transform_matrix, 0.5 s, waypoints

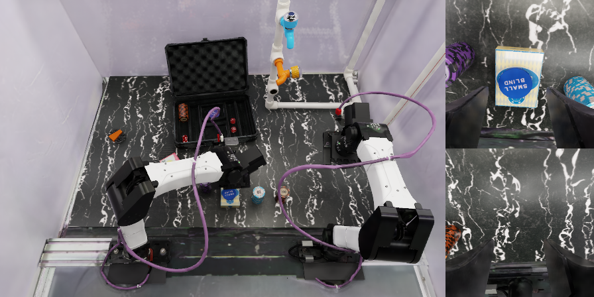R 242 -324 140, 33 -3 -94, -9 -100 0, 57. L 205 12 80, 45 4 -89, 7 -100 -1, 67. Camera -177 18 954, 51 2 -86, 0 -100 -2
right matrix: 0.940 -0.086 0.331 0.242 -0.081 -0.996 -0.028 -0.324 0.332 -0.001 -0.943 0.140; gripper: 0.057
left matrix: 0.889 0.073 0.452 0.205 0.062 -0.997 0.039 0.012 0.453 -0.007 -0.891 0.080; gripper: 0.067

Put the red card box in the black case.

right matrix: 0.940 -0.086 0.331 0.242 -0.081 -0.996 -0.028 -0.324 0.332 0.000 -0.943 0.140; gripper: 0.058
left matrix: 0.840 0.320 0.438 0.253 0.282 -0.947 0.151 0.122 0.463 -0.003 -0.886 0.126; gripper: 0.088
